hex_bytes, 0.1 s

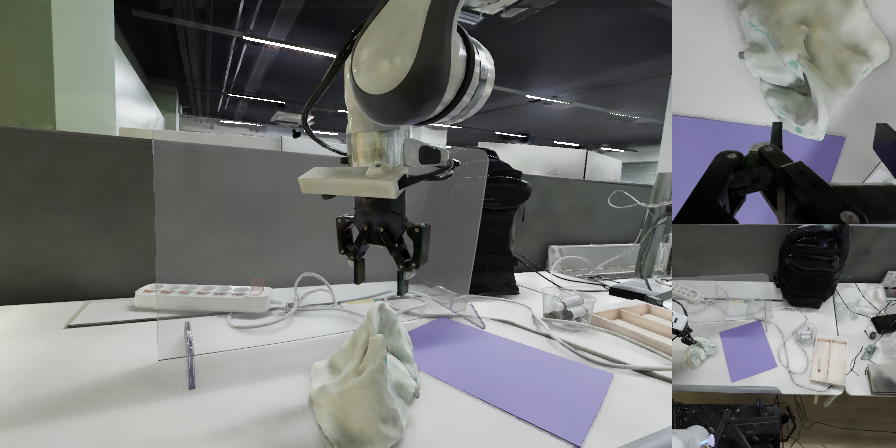R 73 136 480, 9 99 11, -79 0 62, 70. Camera 297, 1 10 99, 100 -5 0

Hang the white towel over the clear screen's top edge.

81480787E80080080034C
